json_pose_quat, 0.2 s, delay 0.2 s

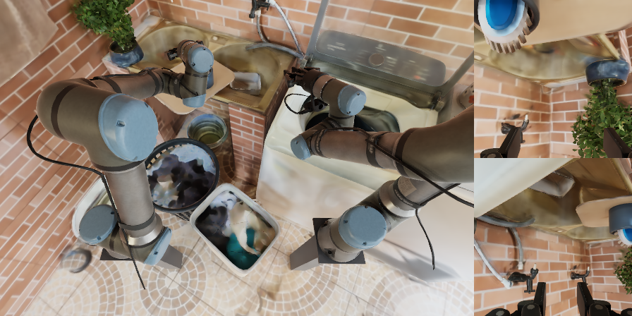R 551 -215 1050, 80 45 -39, -48 88 2, 32. L 678 212 1057, 77 41 -48, -48 88 -1, 79. Camera -181 -37 1699, 49 2 -87, 2 -100 -2
{"right": {"position": [0.551, -0.215, 1.050], "rotation": [0.533, -0.202, 0.809, 0.143], "gripper": 0.032}, "left": {"position": [0.678, 0.212, 1.057], "rotation": [0.495, -0.216, 0.833, 0.120], "gripper": 0.079}}

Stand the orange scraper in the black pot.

{"right": {"position": [0.551, -0.215, 1.051], "rotation": [0.534, -0.202, 0.809, 0.143]}, "left": {"position": [0.664, 0.294, 1.138], "rotation": [0.496, -0.215, 0.831, 0.130]}}
